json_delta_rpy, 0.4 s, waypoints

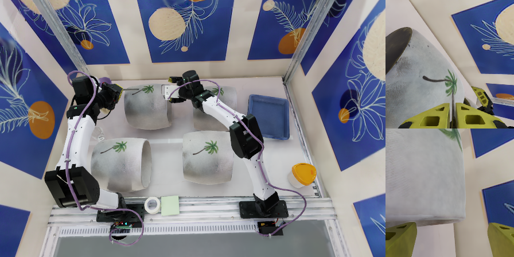R 530 90 203, 58 70 -42, 65 -9 76, 63. L 440 285 305, 81 -34 -49, 31 -45 84, 3. Camera -153 -22 988, 50 1 -86, -2 -100 -2

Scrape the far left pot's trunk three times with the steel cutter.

{"right": {"position": {"x": 23.0, "y": 12.2, "z": -11.6}, "rotation": {"roll": 0.1, "pitch": -0.1, "yaw": -0.2}, "grip": 0.63}, "left": {"position": {"x": 2.8, "y": -0.1, "z": 0.4}, "rotation": {"roll": 0.3, "pitch": 0.0, "yaw": 0.2}, "grip": 0.00}}
